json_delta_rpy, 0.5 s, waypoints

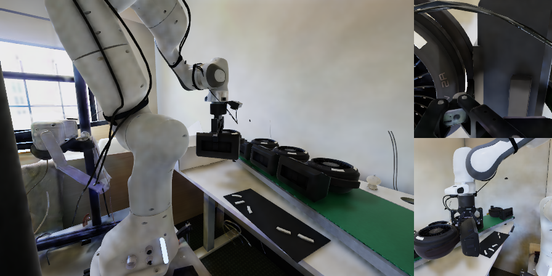R 348 205 224, 2 1 -100, -73 -68 -2, 78. Camera -75 -438 381, 48 85 -20, 87 -49 1

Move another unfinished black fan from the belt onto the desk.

{"arm": {"position": {"x": 13.1, "y": 11.9, "z": -82.6}, "rotation": {"roll": 1.2, "pitch": -1.4, "yaw": 1.1}, "grip": 0.73}}
